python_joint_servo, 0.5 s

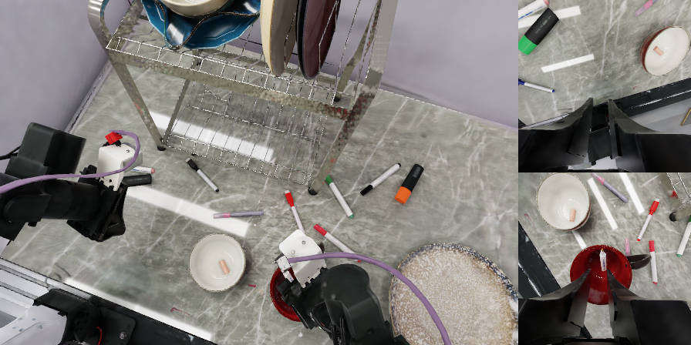R joints 43 69 49 -28 -13 -11, 207 -67 138, 33 62 -72, 87 -49 -2, 28. L joints 0 67 61 -69 14 9, 197 275 156, 27 -24 -93, -20 -96 19, 27. Camera 169 -9 760, 32 11 -94, 33 -94 0
right.servo_j([0.742, 1.212, 0.855, -0.486, -0.225, -0.201])
right.gripper.move(0.028)
left.servo_j([0.008, 1.165, 1.058, -1.202, 0.242, 0.160])
left.gripper.move(0.027)

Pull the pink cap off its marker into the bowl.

left.servo_j([0.324, 1.413, 1.176, -1.248, 0.456, 1.049])
